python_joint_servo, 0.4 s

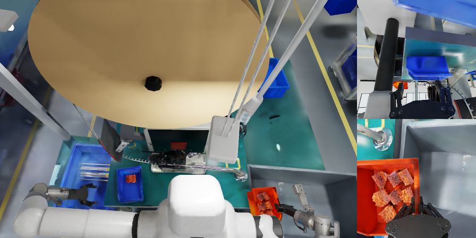R joints -75 29 55 -115 33 40 53, 131 -439 320, 42 32 -85, 13 -95 -29, 7. L joints 3 112 67 -78 112 56 65, 153 485 385, 11 -69 -72, 97 22 -6, 72. Camera -36 45 1550, 47 2 -88, 2 -100 -1
right.servo_j([-1.300, 0.498, 0.953, -2.012, 0.568, 0.694, 0.923])
right.gripper.move(0.007)
left.servo_j([0.044, 1.956, 1.165, -1.365, 1.951, 0.973, 1.141])
left.gripper.move(0.072)

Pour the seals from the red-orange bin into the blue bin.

right.servo_j([-1.223, 0.654, 0.844, -2.151, 0.556, 0.729, 1.007])
right.gripper.move(0.000)
